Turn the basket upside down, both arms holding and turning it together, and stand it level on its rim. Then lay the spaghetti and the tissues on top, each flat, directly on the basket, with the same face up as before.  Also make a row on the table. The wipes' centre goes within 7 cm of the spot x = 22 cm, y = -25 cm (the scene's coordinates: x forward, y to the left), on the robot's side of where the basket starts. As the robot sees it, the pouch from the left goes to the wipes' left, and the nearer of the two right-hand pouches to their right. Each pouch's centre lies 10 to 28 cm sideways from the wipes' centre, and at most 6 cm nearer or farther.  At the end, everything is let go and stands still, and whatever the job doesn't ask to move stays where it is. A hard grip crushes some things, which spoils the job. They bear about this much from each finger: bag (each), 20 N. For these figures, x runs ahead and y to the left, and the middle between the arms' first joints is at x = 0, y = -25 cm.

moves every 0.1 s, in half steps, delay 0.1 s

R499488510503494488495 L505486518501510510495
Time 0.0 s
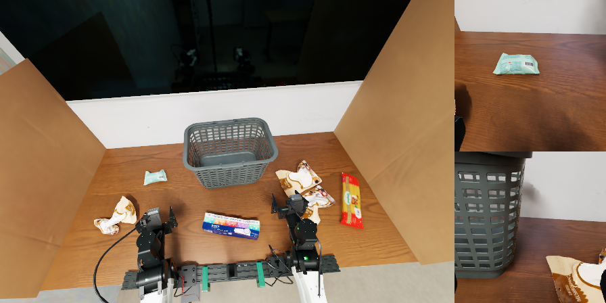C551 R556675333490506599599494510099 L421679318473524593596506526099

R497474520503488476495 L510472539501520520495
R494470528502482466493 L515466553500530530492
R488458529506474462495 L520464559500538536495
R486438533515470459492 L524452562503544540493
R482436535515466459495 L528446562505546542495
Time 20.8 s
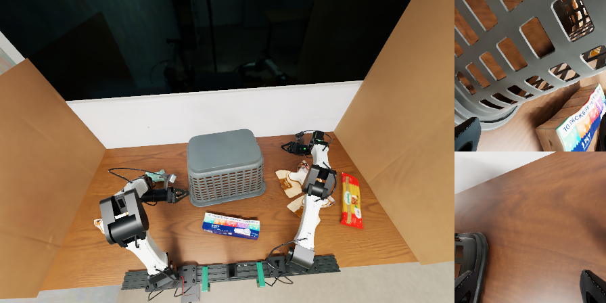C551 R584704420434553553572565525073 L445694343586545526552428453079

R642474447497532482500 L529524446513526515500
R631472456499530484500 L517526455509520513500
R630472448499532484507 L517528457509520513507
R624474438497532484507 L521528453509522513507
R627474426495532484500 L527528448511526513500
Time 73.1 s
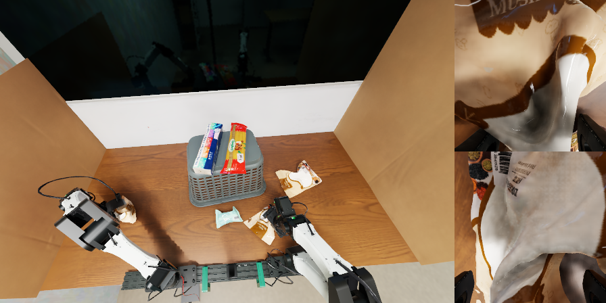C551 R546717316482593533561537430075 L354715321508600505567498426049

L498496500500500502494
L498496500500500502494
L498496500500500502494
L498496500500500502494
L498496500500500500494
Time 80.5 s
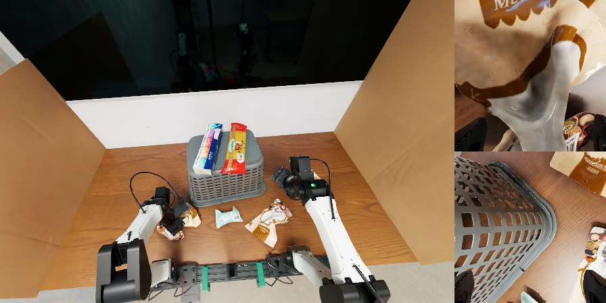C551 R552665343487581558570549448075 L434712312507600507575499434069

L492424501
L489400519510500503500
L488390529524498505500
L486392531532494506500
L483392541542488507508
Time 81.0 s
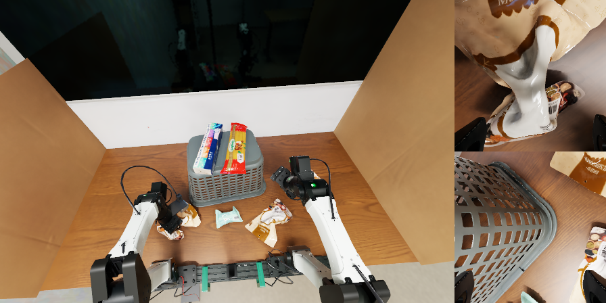C551 R552665343487581558570549448075 L434699311507600506575499434069

L481392551546484507508
L480392559548480507506
L480392557546480505500
L478390561548478505500
L478386563550478507500
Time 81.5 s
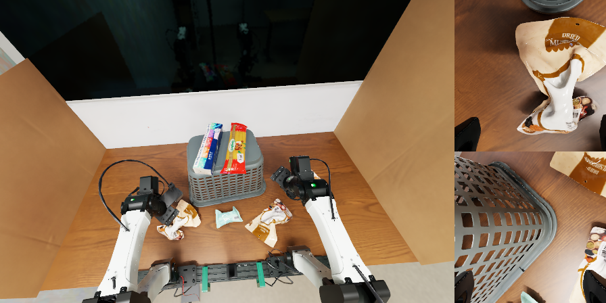C551 R552665343487581558570549448075 L432680320503594534580518443078

L481416543536482506500
L485448521520488505500
L488470507510492503500
L490474507508496504500
L492474507508496504500
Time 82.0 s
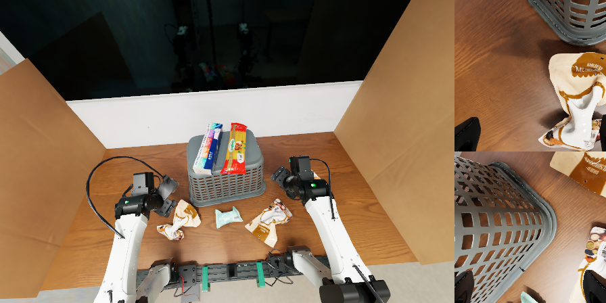C551 R552665343487581558570549448075 L431671326498588547584527452078

L492474507510498505500
L494480506508498502500
L496486502
L498490502
L498494502
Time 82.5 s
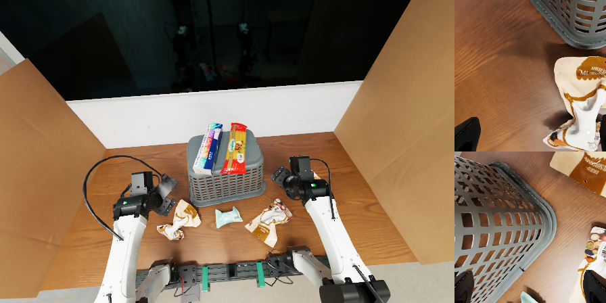C551 R552665343487581558570549448075 L430668327497586550584530454078

hold
hold
hold
hold
hold
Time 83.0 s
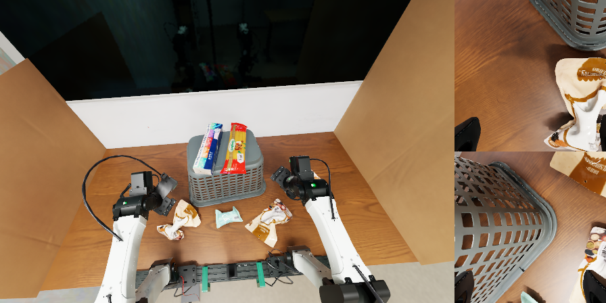C551 R552665343487581558570549448075 L430668327497586551584530454078

hold
hold
hold
hold
hold
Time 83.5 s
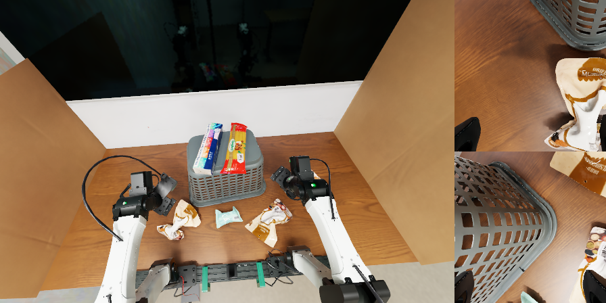C551 R552665343487581558570549448075 L430668327497586551584530454078

hold
hold
hold
hold
hold
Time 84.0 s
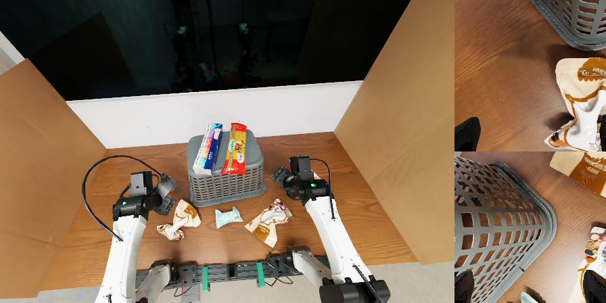C551 R552665343487581558570549448075 L430668327497586551584530454078

done
